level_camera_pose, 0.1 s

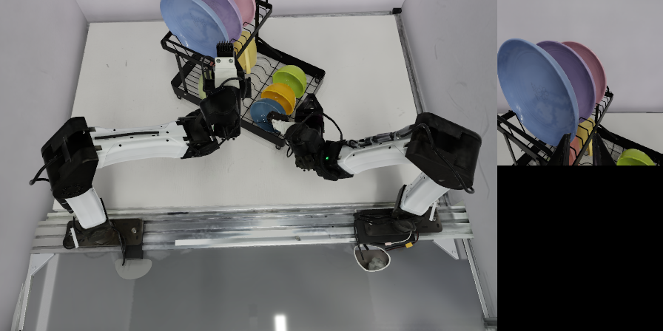R 153 823 538, 14 12 98, 19 97 -14, 30. L -56 673 561, 0 -3 100, 100 0 0, 22. Camera 1009, -1 92 40, 100 2 0
R538706385514512598519597486030 L486668390500497600600500500022

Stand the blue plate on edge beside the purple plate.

L485664390500496600600497500022
